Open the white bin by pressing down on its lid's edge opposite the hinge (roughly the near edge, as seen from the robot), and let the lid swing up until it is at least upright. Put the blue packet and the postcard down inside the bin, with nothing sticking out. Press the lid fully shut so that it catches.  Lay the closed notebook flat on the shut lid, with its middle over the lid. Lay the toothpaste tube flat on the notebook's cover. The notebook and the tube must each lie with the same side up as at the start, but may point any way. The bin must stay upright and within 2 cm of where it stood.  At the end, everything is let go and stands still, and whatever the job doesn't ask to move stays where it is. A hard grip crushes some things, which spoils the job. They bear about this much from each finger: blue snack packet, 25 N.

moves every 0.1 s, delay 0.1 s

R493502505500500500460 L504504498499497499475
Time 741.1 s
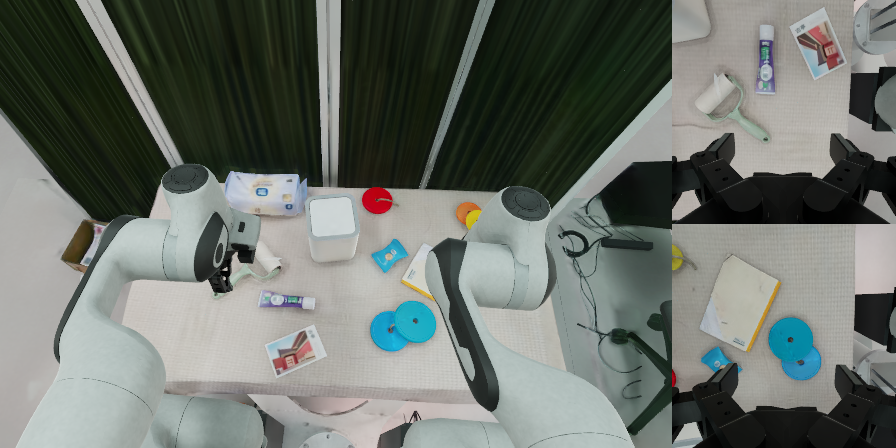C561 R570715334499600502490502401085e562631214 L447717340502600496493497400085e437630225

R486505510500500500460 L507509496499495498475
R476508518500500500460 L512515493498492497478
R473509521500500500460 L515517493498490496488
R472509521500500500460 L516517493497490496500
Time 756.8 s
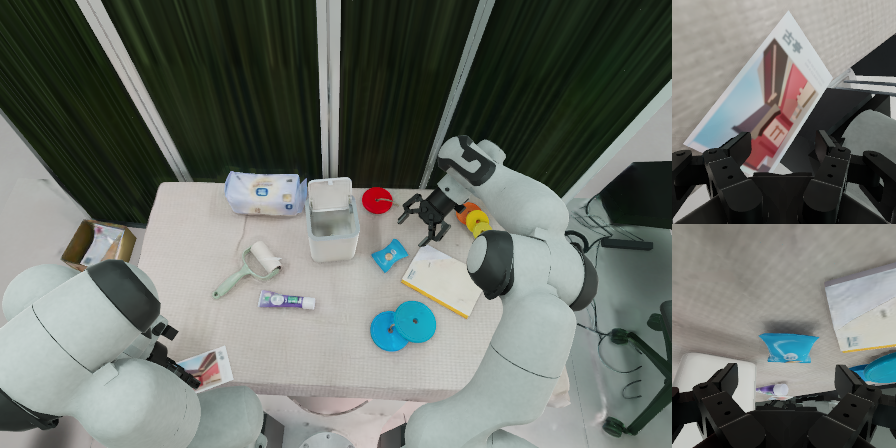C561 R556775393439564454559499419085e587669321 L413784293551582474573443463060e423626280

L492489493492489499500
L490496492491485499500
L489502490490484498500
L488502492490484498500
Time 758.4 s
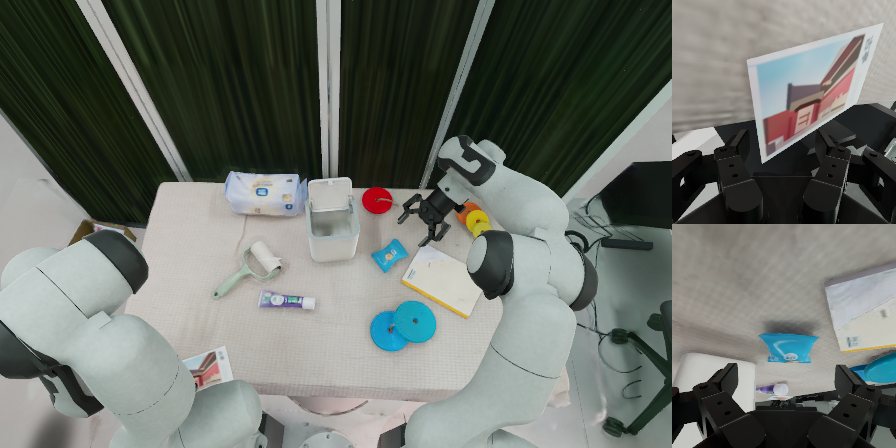C561 R556775393439564454559499419085e587669321 L411791287567571479574438526060e413635296

L505502503
L503501501
L504488502502499497500
L506476504503499493500
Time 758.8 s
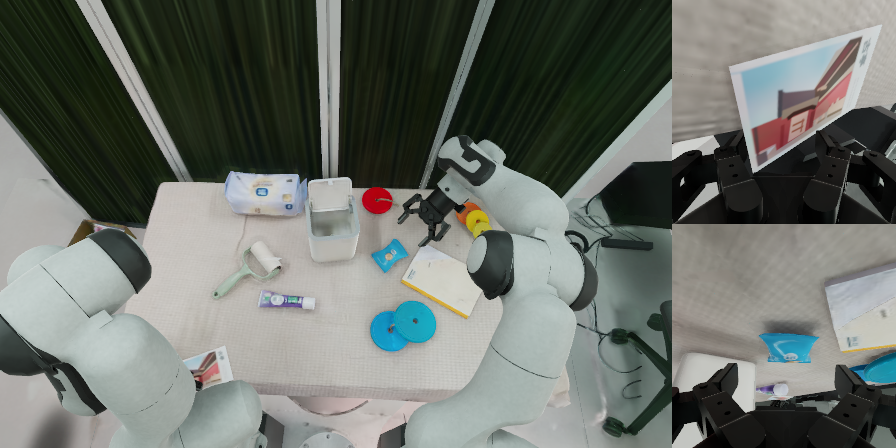C561 R556775393439564454559499419085e587669321 L413791287567571480574438526060e414635296

L504467504504500489460
L500469502504500488460
L501473501504500488460
L504475503504500489460
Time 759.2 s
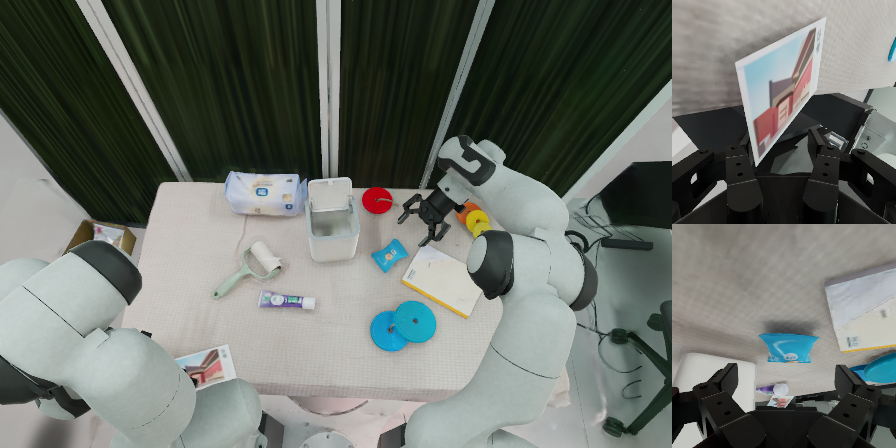C561 R556775393439564454559499419085e587669321 L414779288578561484563426523042e415631289

L506482503502500494464
L504489503501500498473
L506488502500500500483
L508484502500500500493
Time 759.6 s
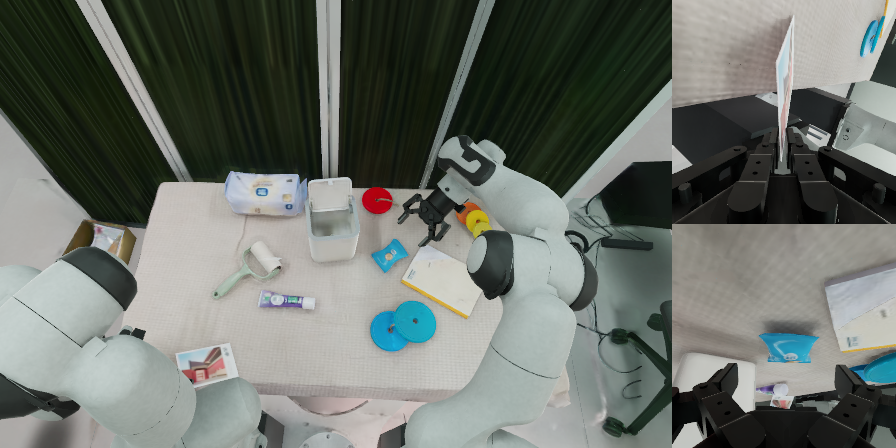C561 R556775393439564454559499419085e587669321 L416773289582555486557420520005e416629284

L507478502499500504500
L509472502498500506500
L510470503497500509500
L509474502496500510499
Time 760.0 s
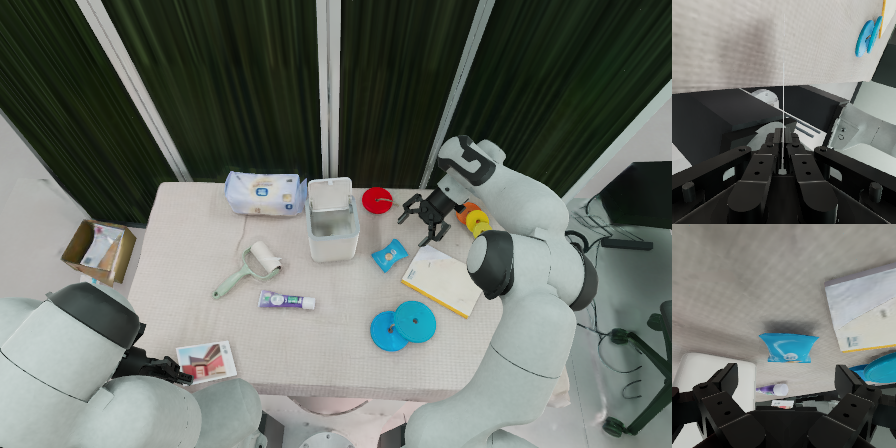C561 R556775393439564454559499419085e587669321 L418763291578560485562425522002e423624268

L507487500497500506499
L504497499
L501503499
hold
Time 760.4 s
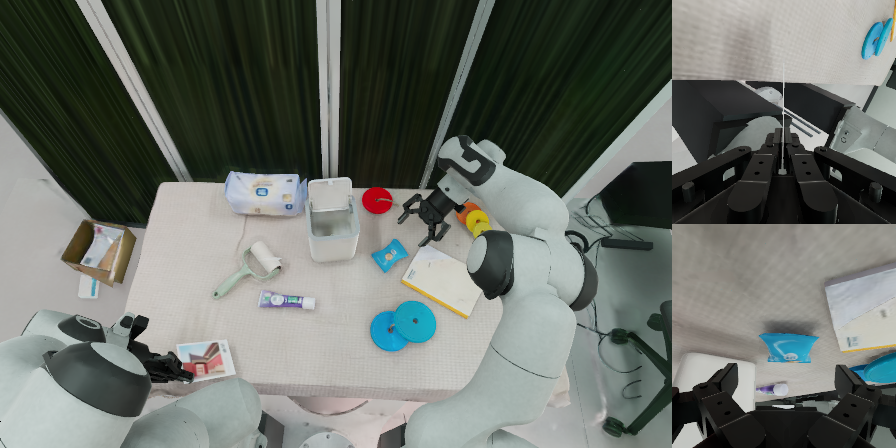C561 R556775393439564454559499419085e587669321 L420758291574565483567430525002e431623252

L501499502
L502499501
hold
hold
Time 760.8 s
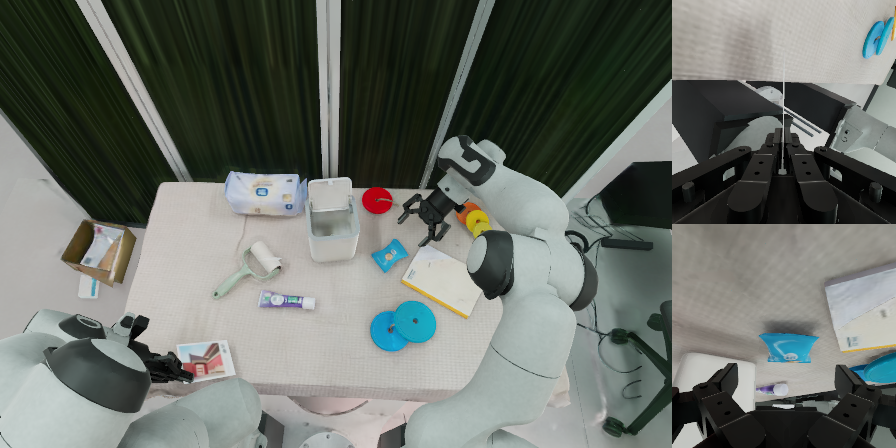C561 R556775393439564454559499419085e587669321 L420758291574565483567430524002e431623253

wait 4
R497502498 L505497508499498501499
R495505496 L511494515498496502499
R492509493500499500500 L517491522497493503499
R491511492500498500500 L519490525497491504499
R490511492 L520489527497492504499
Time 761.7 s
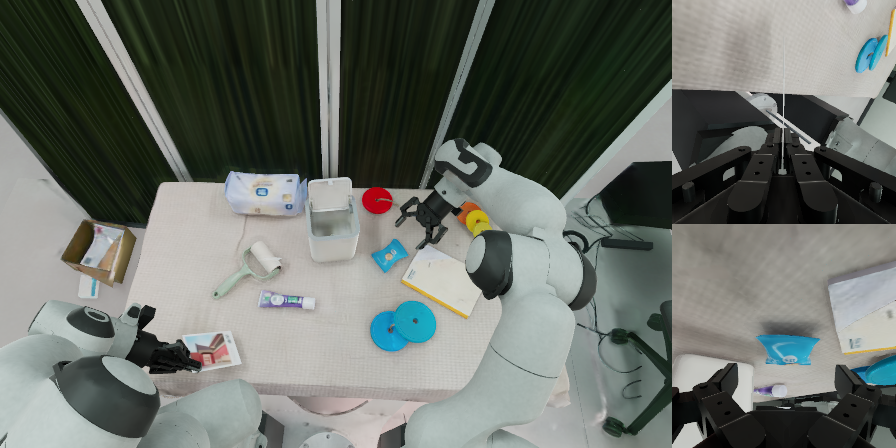C561 R554777390439564453560499420085e587669321 L425755298573567486567433532002e433623248

R494507496 L513494516498496503499
R495507496 L512494516498495503499
R494508495501499500500 L515492521497491503499
R491512492 L522487528497491504499
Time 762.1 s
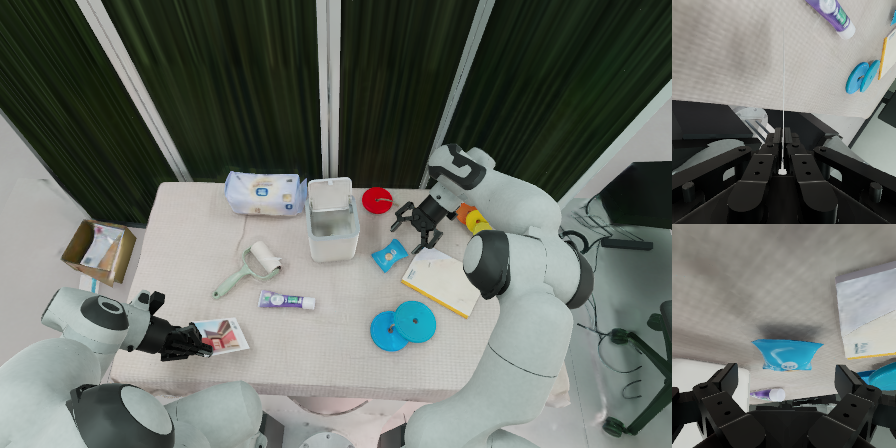C561 R551781388440564453561499421085e586669322 L431752306571570491566437541002e437624242

R493509495 L514493518498495503499
R495507496 L512493517498494503499
R495507496 L515489521497491503499
R492510494 L522484526497491504499
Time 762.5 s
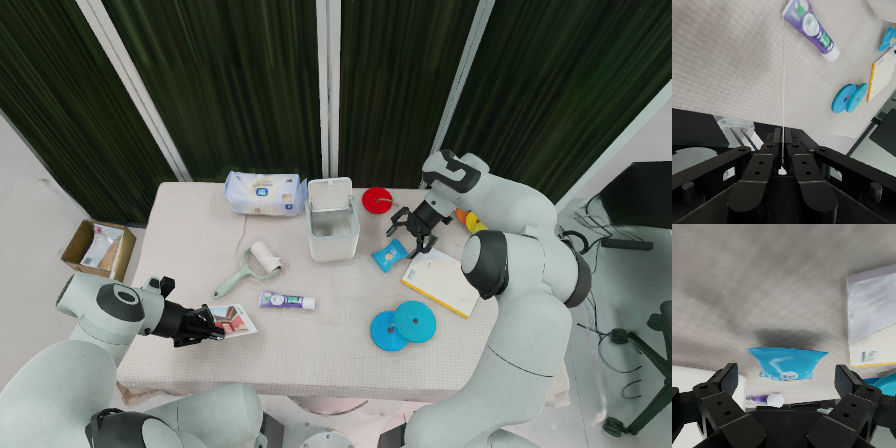C561 R548784386440564452562499421085e585669322 L438747315569572496564442550002e440625236

R493508496 L515490517498495502499
R496505498 L513492516498494502499
R498504499 L515489521497491502499
R497505498 L521484526497491504499
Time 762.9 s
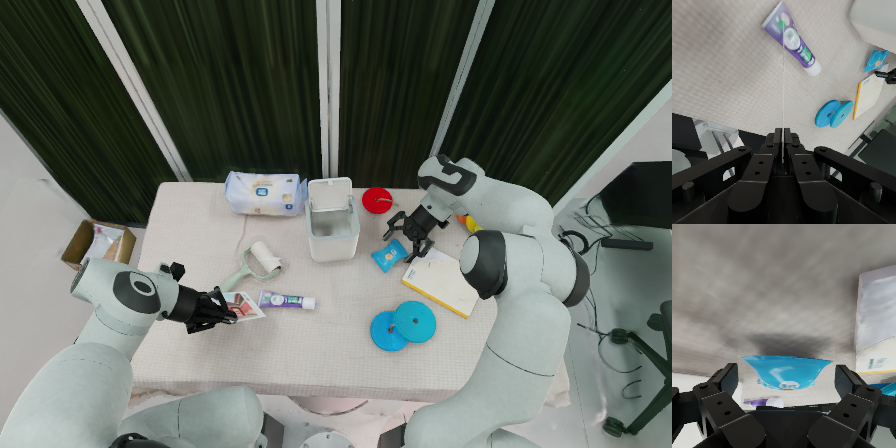C561 R546787384440564452562499421085e584669322 L445742323566575500560446559002e442627232

R497504499 L514489517498494502499
R498502500 L513490516499494502499e508501499
L516487520498492502499e509501498
L521482525497491503499
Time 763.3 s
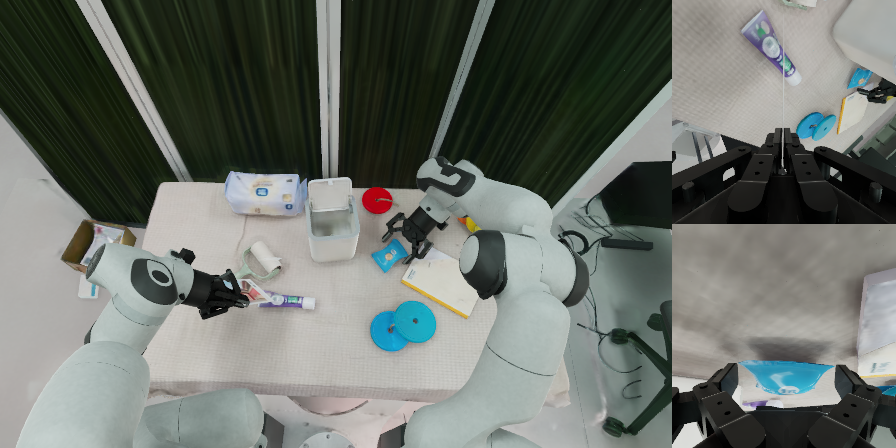C561 R546788384440564452562499421085e584669322 L452737331564577505555450567002e444628229

L514488517498494502499
R499500500500500500476 L512490516499493502499
R500500500500500500476 L516487519498491502499
R500500500500500500479 L523481524498491503499
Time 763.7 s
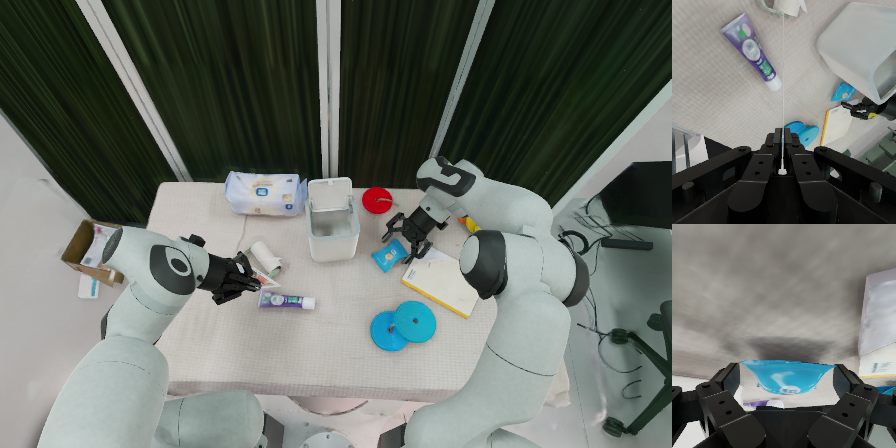C561 R545788384440564453562499421077e584669322 L459731339561579509548454575002e446629228

R500500500500500500489 L515488516498494502499
L513490515499493501499
L516488519498491501499
L523482524498491502499
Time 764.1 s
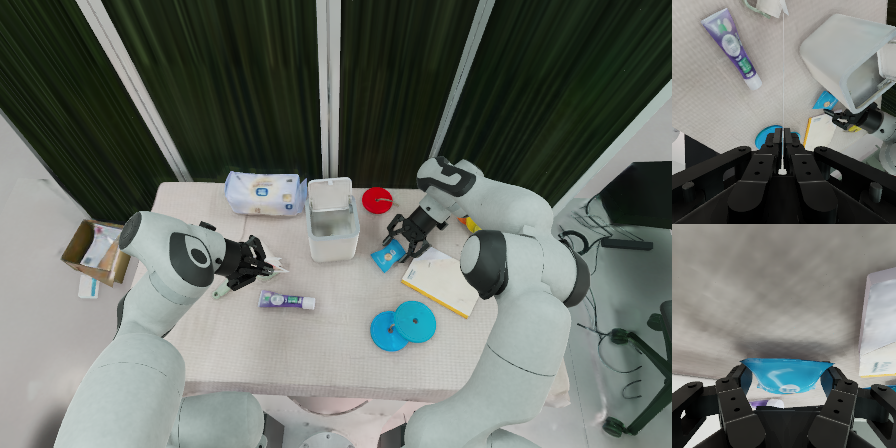C561 R545788384440564453562500421061e584669322 L466725346557581514540457581002e447629228

L516488517498494501499
R500498500 L513490516499493501499e508498506
R500495500 L517488519499491501499e510499506
R500492500 L524482523499490502499
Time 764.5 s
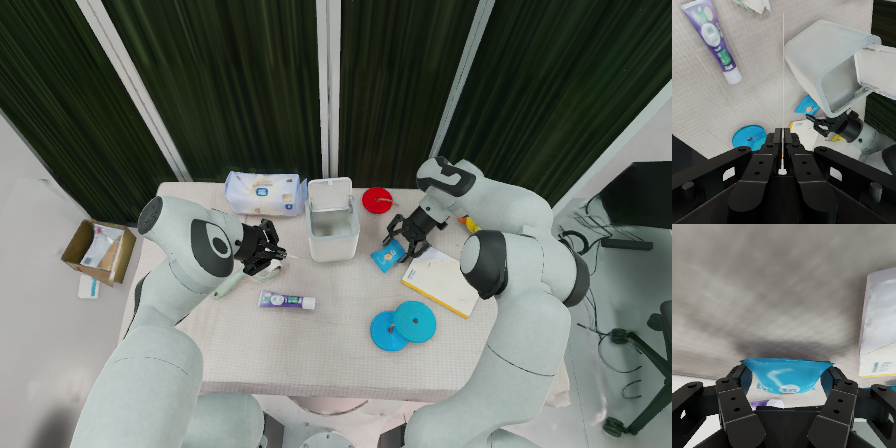C561 R545788384440564453562500421061e584669322 L474719353554582519531460586002e449629229

R500492499 L515489516498494501499
R500487499500500499500 L513492516498494501499
R500482499501500499500 L518490519498491501499
R500476499502500498500 L527484523499490501499
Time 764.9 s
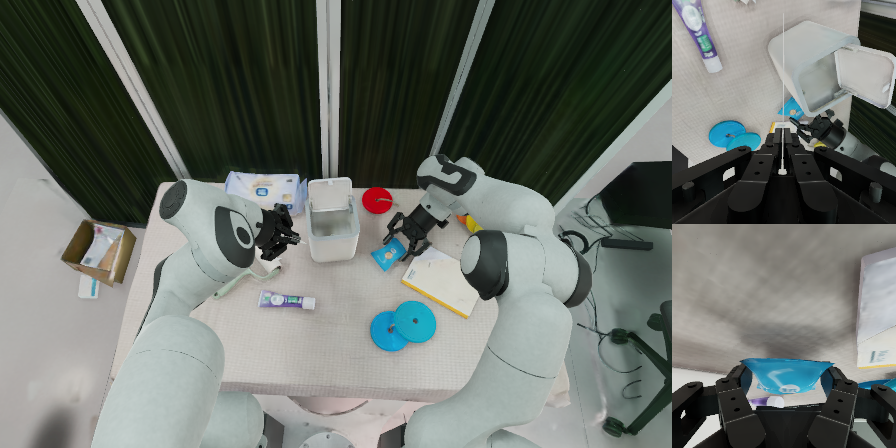C561 R545784384441565453562499421061e584667321 L482714360550583523521462590002e452628232

R500483498 L517490515499494500499
R500484499502500497500 L514495515499493500499
R500480500504500495500 L520494518499491501499
R500471500506500493500 L532490522499490501499
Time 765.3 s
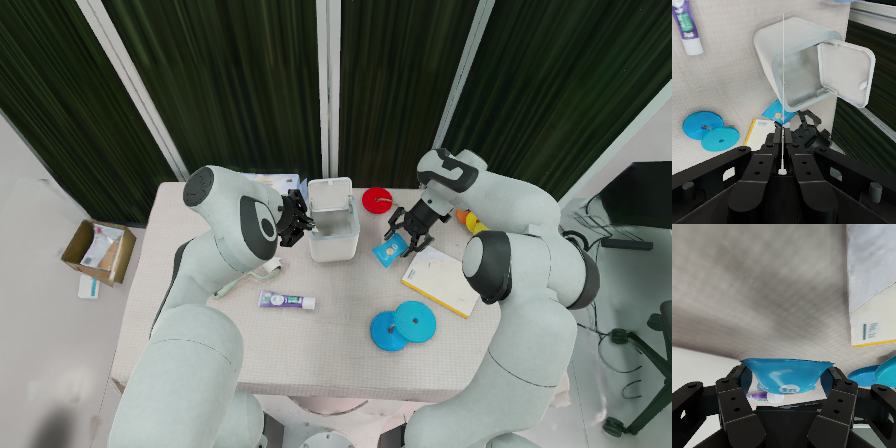C561 R546777384443569455562499421061e582660318 L491709367547584528510464593002e454627235

R499479498504500496500 L519494515499493501499
R500491498502500498500 L514501515499493501499
R502496499501501498500 L522504516499491500499
R501489500503500497500 L534504520500490501499
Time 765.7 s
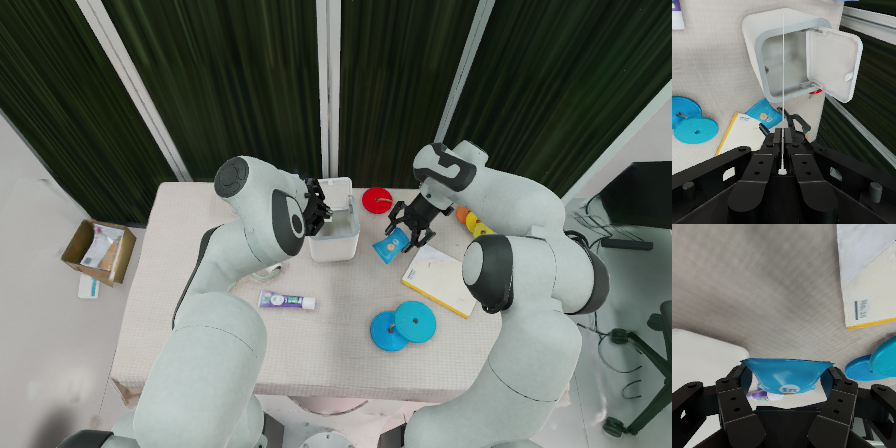C561 R546770384448575459562499421061e580652312 L501707373543584532499465594002e456626240

R500489499 L524515520500492501499
R499496499 L515524519499494501499
R501502500 L508522514499496500499
L504521513
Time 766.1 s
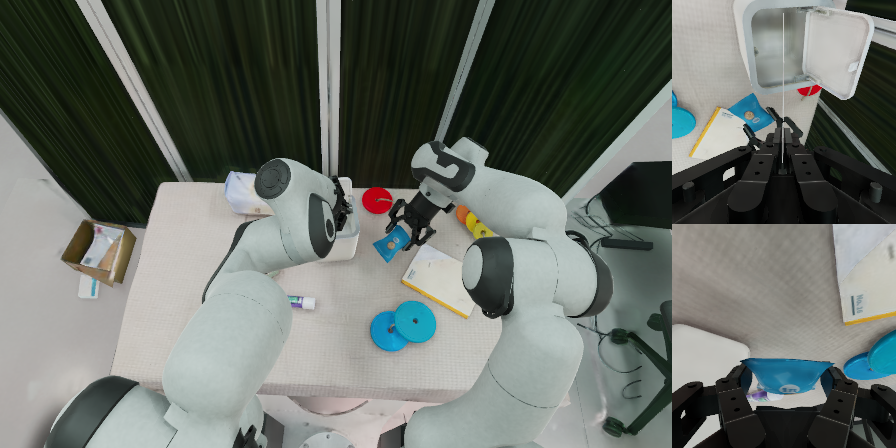C561 R545767384450577460562500421061e578649310 L510714379539585535489466593002e457624251

R500498500 L498526512
L497529512
L498528514
L499527513
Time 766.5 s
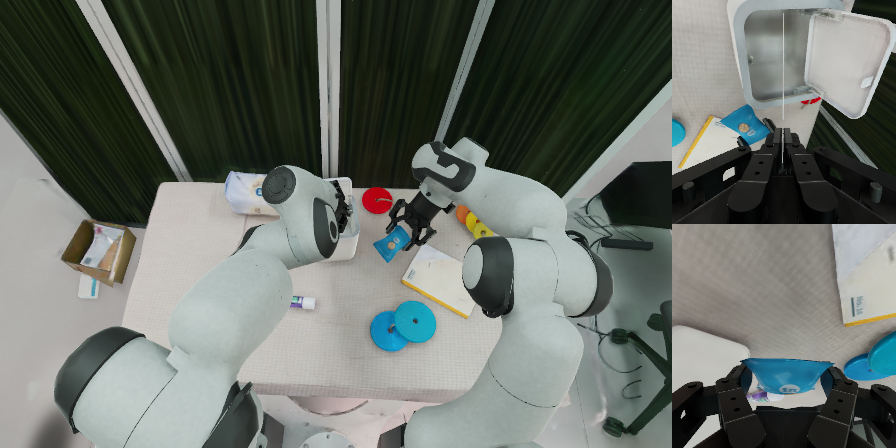C561 R546767384450577460562500421061e579650311 L510724383539585536488466593002e455623263

L499526511
L498528513
L499528514
L499527512
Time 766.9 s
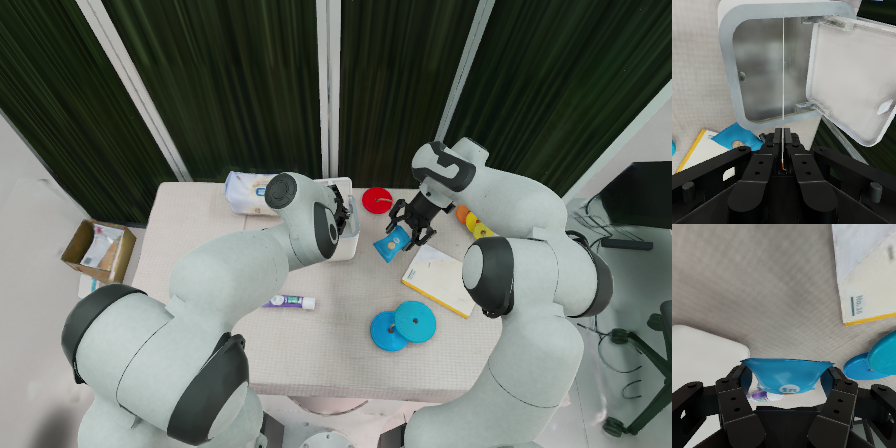C561 R546767384450577460562500421061e579650311 L510736387538585536488466593002e451624276

L499528513
L498528513
L500522510
L499520510
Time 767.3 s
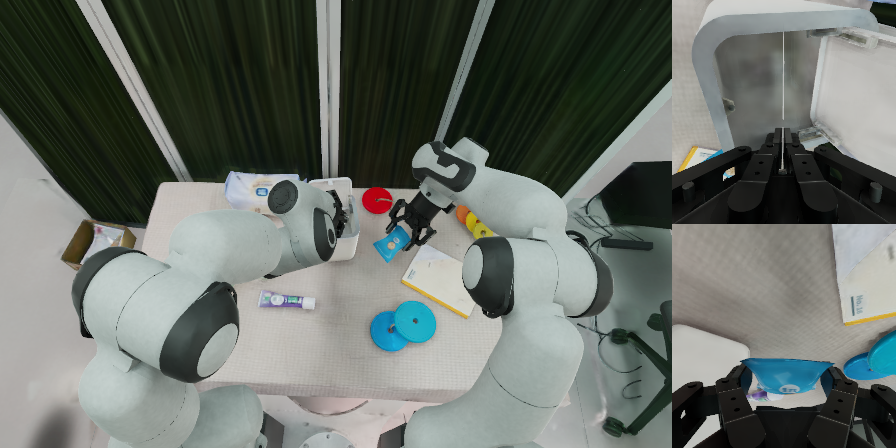C561 R546767384450577460562500421061e579650311 L509748392538585536488466593002e447628291

L499517510
L499520508
L499516507
L500505504
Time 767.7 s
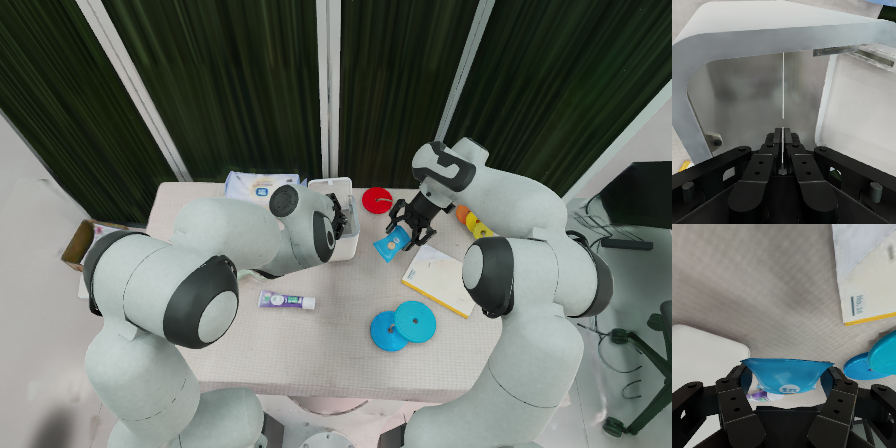C561 R546767384450577460562500421061e579650311 L509755394539585536488466593002e445632300

L501500502
L500501502500500500514
L499501502500500500513
L499501501500500500510
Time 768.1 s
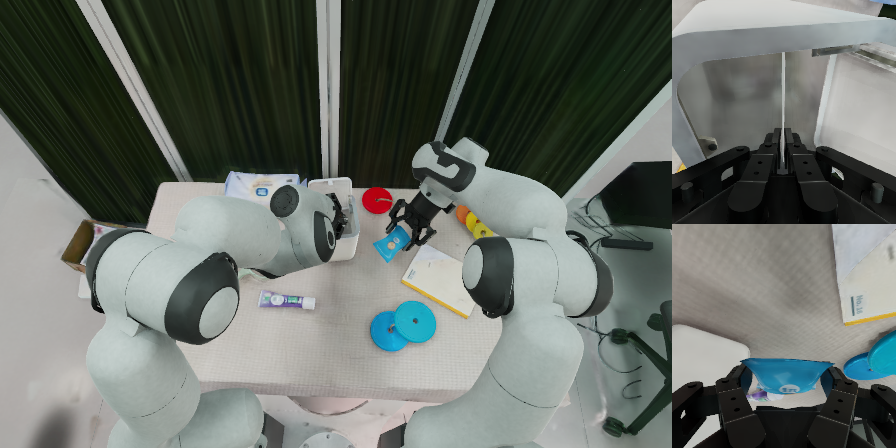C561 R546767384450577460562500421061e579650311 L509755395539585536488466593009e445633301

hold
hold
hold
hold
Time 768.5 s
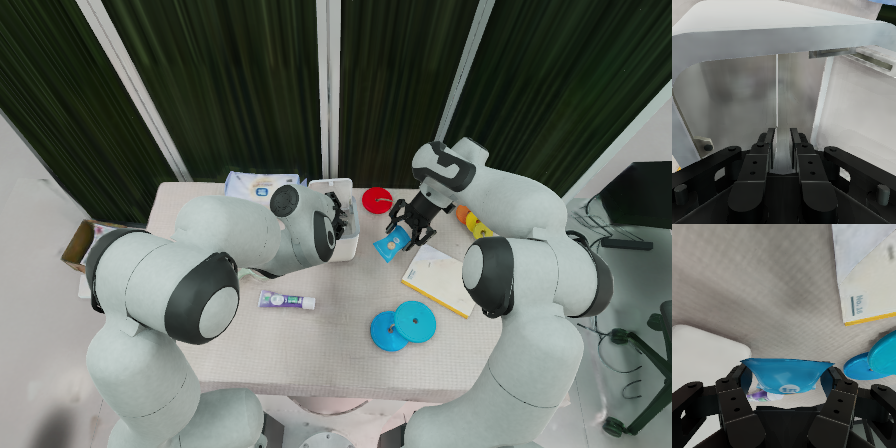C561 R546767384450577460562500421061e579650311 L509755395539585536488466593014e445632300

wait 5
L500492498
L500483495
L500472494
L501469494
L502474496
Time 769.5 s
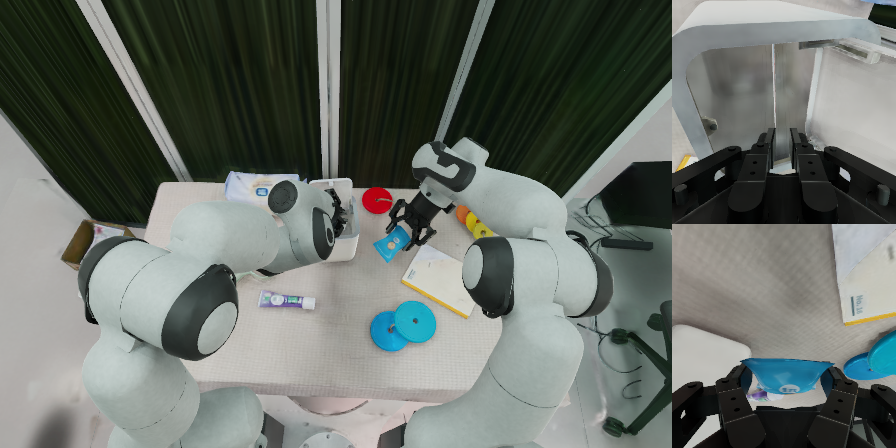C561 R546767384450577460562500421061e579650311 L509749394539585536489466593014e446630295

L501481497
L501484498
L501488498
L502490498
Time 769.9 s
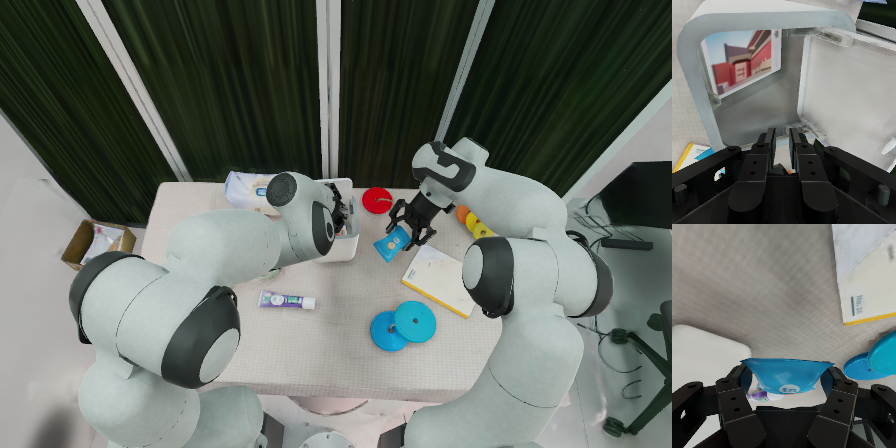C561 R546767384450577460562500421061e579650311 L509742393538585536489466593014e447627288

L502490499
L501489499
L501488499
L501489499
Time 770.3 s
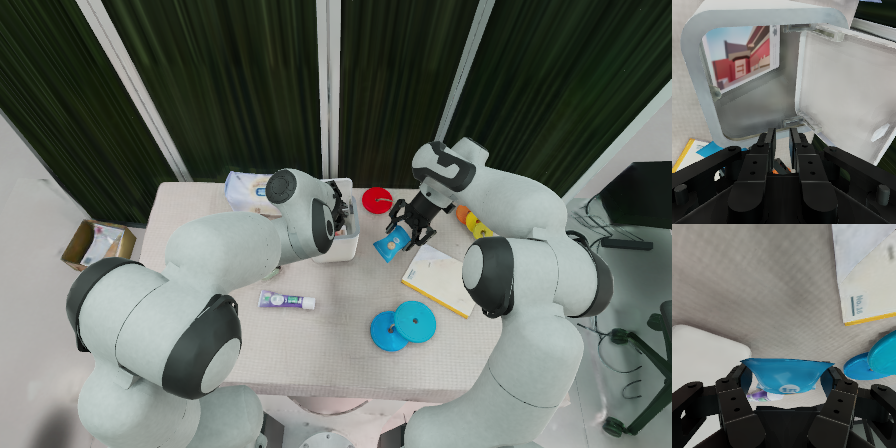C561 R546767384450577460562500421061e579650311 L509739393538585536489466593014e448626285

L502489499
L502492499
L502495499
L501497500
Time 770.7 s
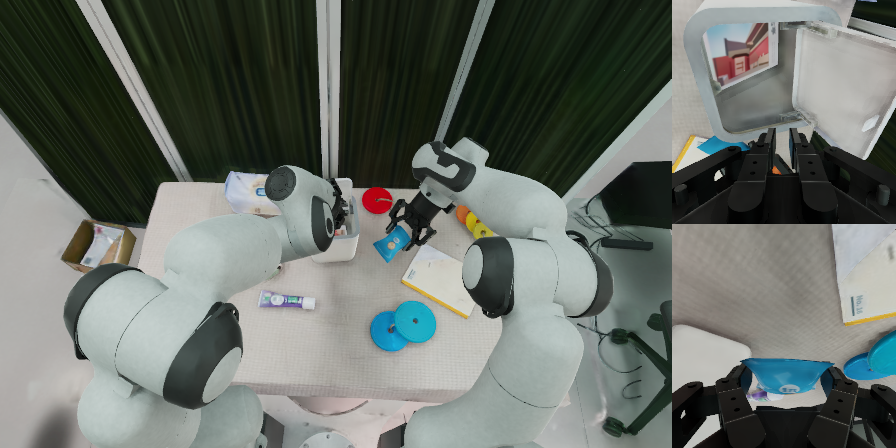C561 R546767384450577460562500421061e579650311 L509737393538585536489466593014e449625283

L501497500
L501497500
L501498499
hold
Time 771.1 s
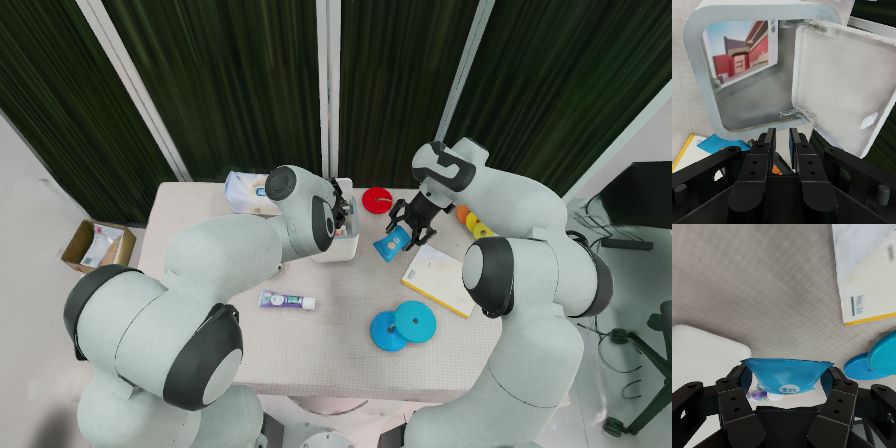C561 R546767384450577460562500421061e579649310 L509736393539585536488466593014e449625282

hold
hold
R498496497502499500500 L497496500
R496493493505497499500 L494492500499500501500
R490484485509494498500 L480491500497500504500
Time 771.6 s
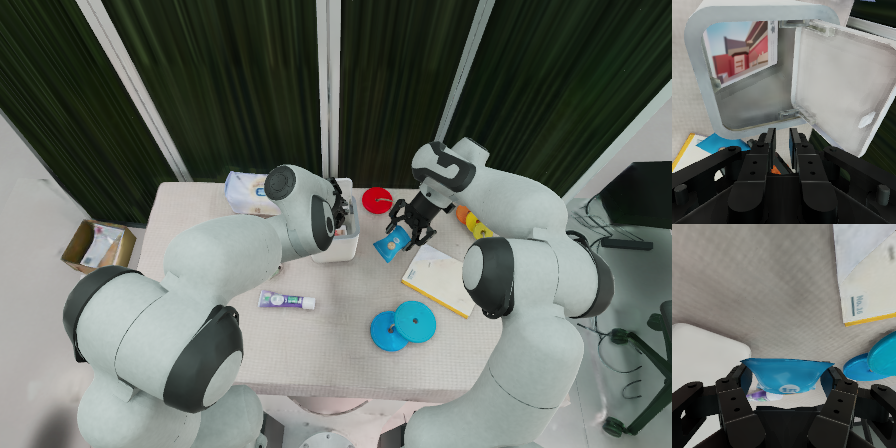C561 R545766384450578461563502422061e578648309 L509735393538585536488466593014e449625281

R486480480512491498500 L469492500494499506500
R491487485508495499500 L476496501496499504500
R493489490507496499500 L479498501496499504500
R492489493509493499500 L475501499495499505500
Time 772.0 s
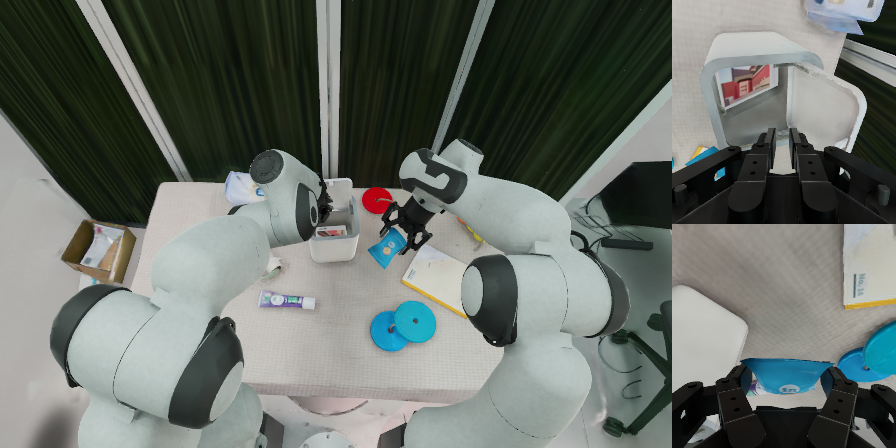C561 R541759377456584468570510430061e573637298 L499732393533589531489471595014e449624276

R487482489510493498500 L464500501494499507500
R486479488509493497500 L466498502494499506500
R488482493509492498500 L469500500493499506500
R488484495509493498500 L468500500494499506500
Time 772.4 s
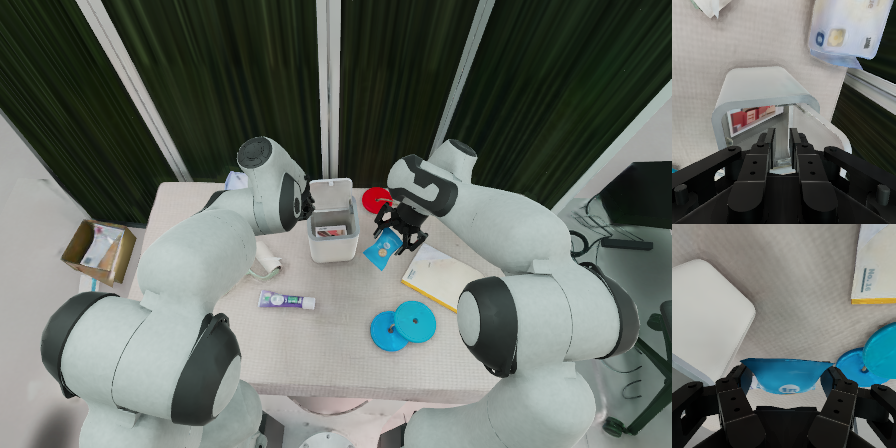C561 R536752374461589475578517440061e569631288 L486733393525594523490478597014e448624275

R485482496509492497500 L466499501495499506500
R483479497510491496500 L467500501494499506500
R486483499508493496500 L473500501495499505500
R485483501509491496500 L481499503496499504500
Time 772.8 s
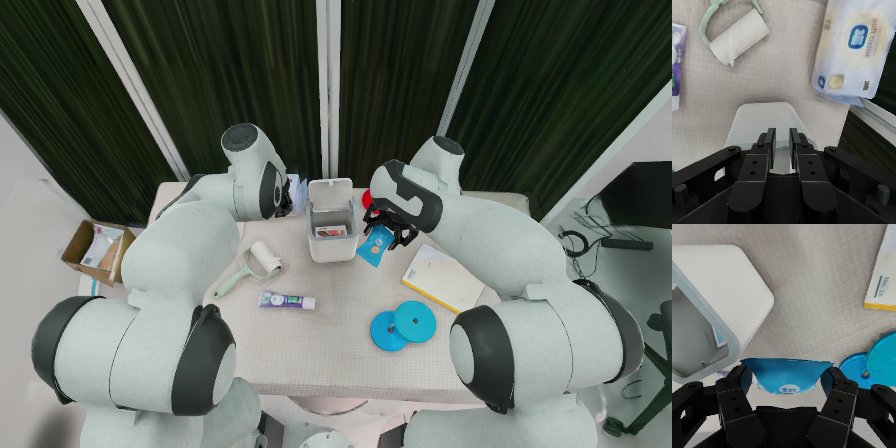C561 R529744373468593484586521453061e564627279 L471733393516597516490486598014e446624276

R482481505510489495500 L487501501497499503500
R485485505507493496500 L491501501
R484485505506493496500 L496500502
R484486511509490495500
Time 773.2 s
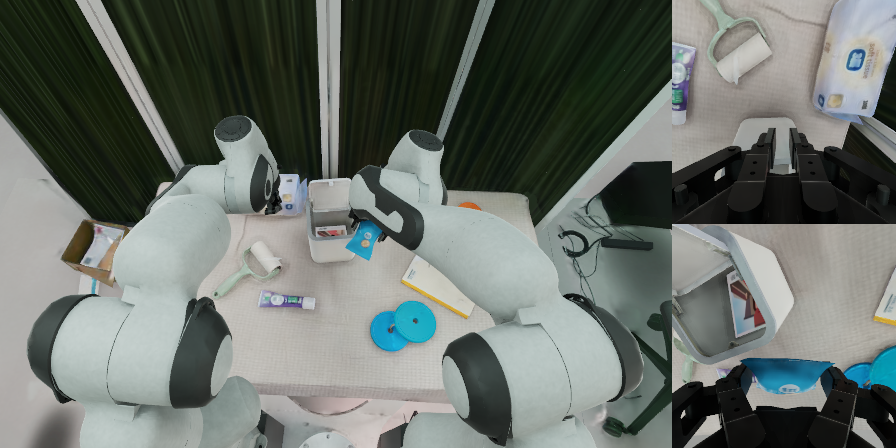C561 R523736374475596492592521467061e560625273 L466733393513598513489489599014e445624277

R484487509507493496500
R482489509506493495500
R484490516508489493500
R483491514506493495500
